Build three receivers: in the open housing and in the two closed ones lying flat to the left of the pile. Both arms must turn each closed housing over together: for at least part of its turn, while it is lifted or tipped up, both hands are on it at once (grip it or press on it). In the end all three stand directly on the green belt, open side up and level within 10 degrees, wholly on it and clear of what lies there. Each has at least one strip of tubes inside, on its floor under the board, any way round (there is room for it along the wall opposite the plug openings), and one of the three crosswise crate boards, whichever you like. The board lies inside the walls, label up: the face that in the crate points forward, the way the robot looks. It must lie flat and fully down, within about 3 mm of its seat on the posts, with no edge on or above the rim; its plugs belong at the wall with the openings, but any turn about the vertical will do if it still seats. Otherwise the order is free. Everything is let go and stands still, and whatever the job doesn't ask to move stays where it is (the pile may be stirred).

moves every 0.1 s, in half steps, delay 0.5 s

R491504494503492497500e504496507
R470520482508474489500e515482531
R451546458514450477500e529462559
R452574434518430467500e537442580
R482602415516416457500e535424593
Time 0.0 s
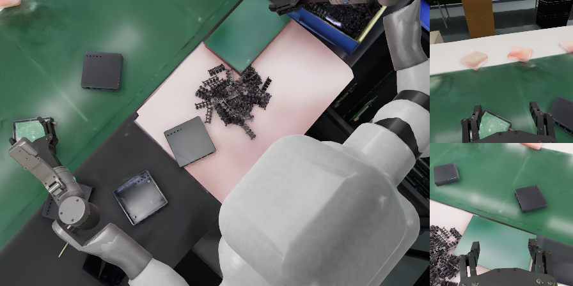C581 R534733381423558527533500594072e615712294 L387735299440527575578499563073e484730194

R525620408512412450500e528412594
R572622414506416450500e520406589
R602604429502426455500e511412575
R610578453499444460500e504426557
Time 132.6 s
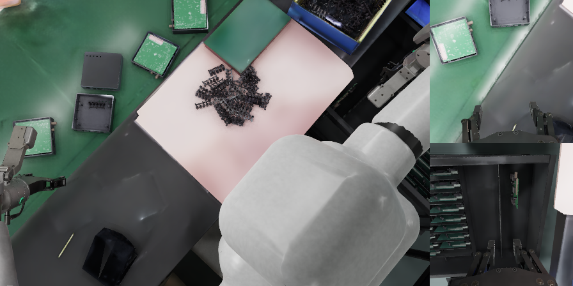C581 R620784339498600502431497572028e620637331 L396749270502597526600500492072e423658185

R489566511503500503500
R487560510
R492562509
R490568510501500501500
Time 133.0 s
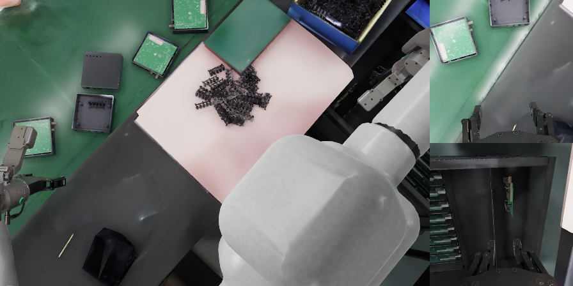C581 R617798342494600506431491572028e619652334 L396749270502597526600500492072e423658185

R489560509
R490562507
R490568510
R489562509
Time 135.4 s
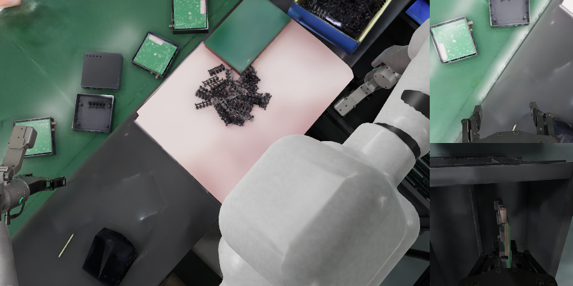C581 R613821345492599508431489572014e614676336 L396749270502597526600500492072e423658185

hold
hold
R508460491489500506490
R518422479476498510490
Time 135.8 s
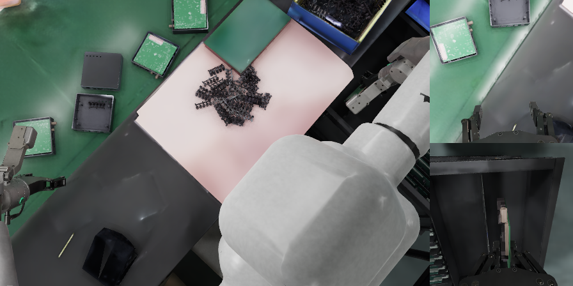C581 R614811344492599508431489572014e618664336 L396749270502597526600500492072e423658185

R524402481473498510490
R512402479473498513490
R498402479472496515490
R493404476472496515490
R476408479473496519490
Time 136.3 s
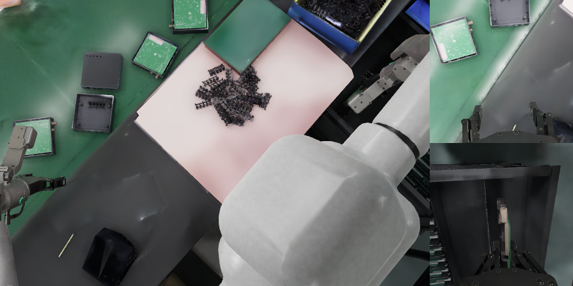C581 R616804341488599499431493572014e618658335 L396749270502597526600500492072e423658185

R466412478473496519490
R449420481476494519490
R435428481479494522490
R429446484483494520490
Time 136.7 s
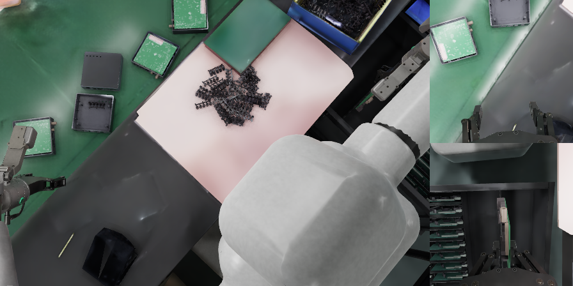C581 R616784335478595477430501571014e620644333 L396749270502597526600500492072e423658185

R436460488488494516490
R442466491490496513490
R439472491492496511490
R433474491492496511490
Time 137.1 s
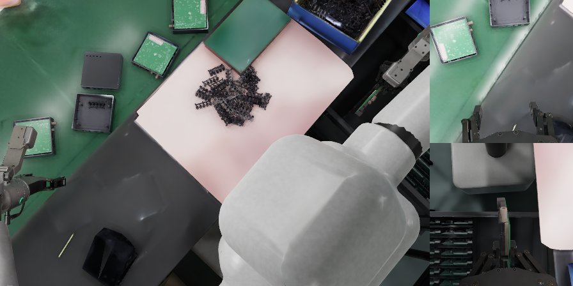C581 R606767329466584459427504568014e621637331 L396749270502597526600500492072e423658185

R436478491493496510490
R436482491496496510490
R431484491496496510490
R432484493496496510490
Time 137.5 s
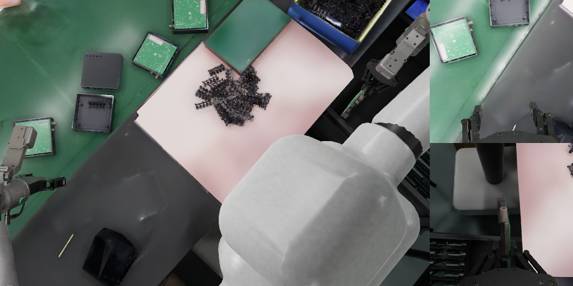C581 R593760327460577451425502566014e620636330 L396749270502597526600500492072e423658185

R431486494496496510490
R428488494499498510490
R432488495499498510490
R432488495500496508490
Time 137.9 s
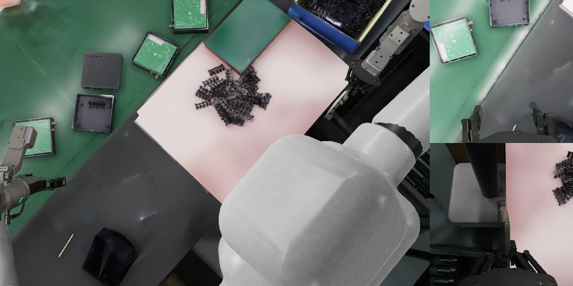C581 R580756325456572447423500564014e620636330 L396749270502597526600500492072e423658185

R428490497500496508490
R429488495500498508490
R431490497502498507490
R426492495502496507490
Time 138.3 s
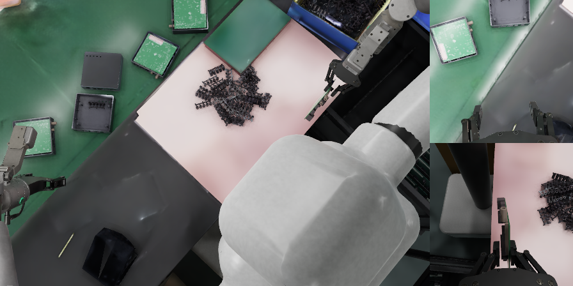C581 R565753324452569445422496563014e620639331 L396749270502597526600500492072e423658185

R429492495502496507490
R431490497502498507490
R426490498504498507490
R431490497504498507490
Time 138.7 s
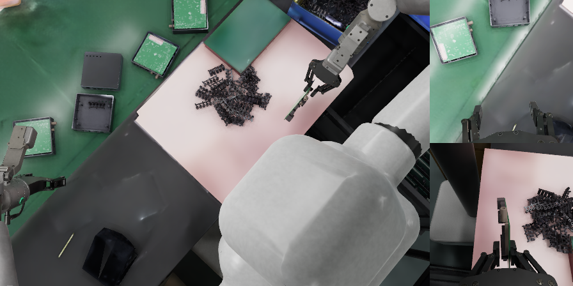C581 R553752324450567445422492562014e620643332 L396749270502597526600500492072e423658185

R431492497504496507490
R428494497506496506490
R431492497504498507490
R431490497506498506490
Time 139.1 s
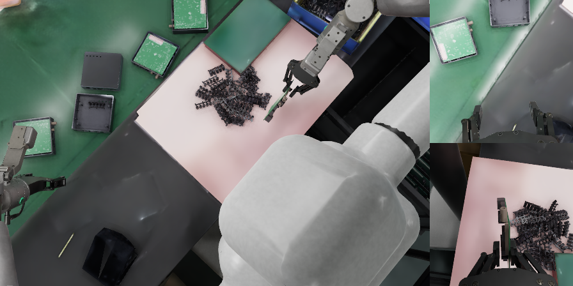C581 R537751324448566446421487560014e619649335 L396749270502597526600500492072e423658185

R426494498507498504490
R428490497507498507490
R431492497507498507490
R426494498509498506490
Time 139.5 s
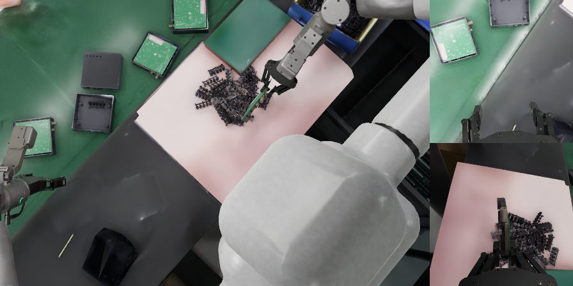C581 R524750323447566448421483559014e617657337 L396749270502597526600500492072e423658185

R429492498509498506490
R429492498510498507490
R428494500511498505490
R432494498510498504490
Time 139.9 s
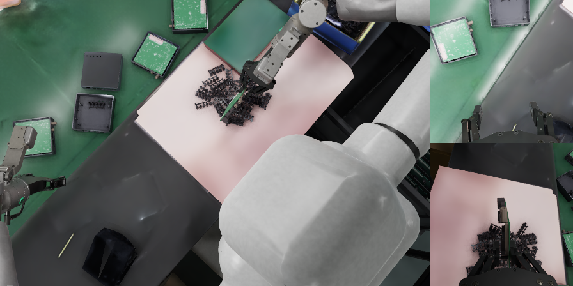C581 R510750323445568451421477557014e613665339 L396749270502597526600500492072e423658185

R429494498511498505490
R426496498514498505490
R431496497511498505490
R431498497511498505490
